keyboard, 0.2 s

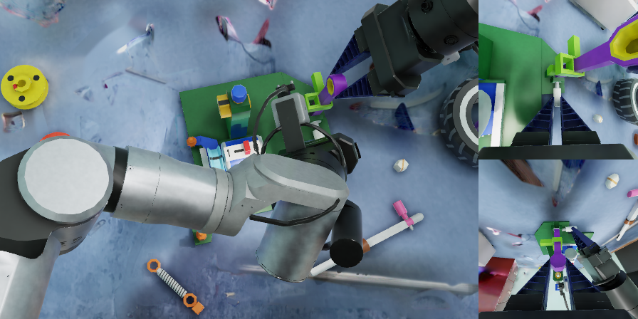R 159 729 312, -47 88 -10, 22 0 -98, 30. L 147 836 260, 21 77 61, 90 -39 19, 14. Camera 858, 2 96 27, 100 -3 0

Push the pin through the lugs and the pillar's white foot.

R> a4 f1 x7 L> x14
